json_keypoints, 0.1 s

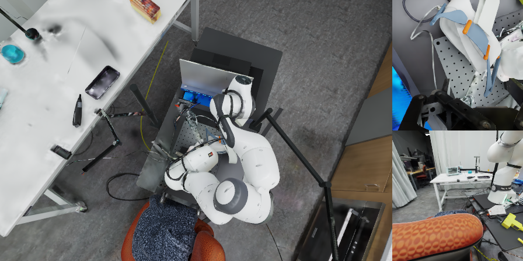R -69 -286 165, 3 32 -95, 30 90 32, 88. Camera -43 61 1273, 9 -23 -97, -94 -34 0
{"arm": {"points": [-72.7, -324.5, 278.5, -85.5, -334.1, 147.9, -52.7, -237.2, 182.2]}}

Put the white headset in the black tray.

{"arm": {"points": [-83.5, -303.3, 253.6, -89.2, -309.7, 122.3, -82.7, -209.3, 161.5]}}
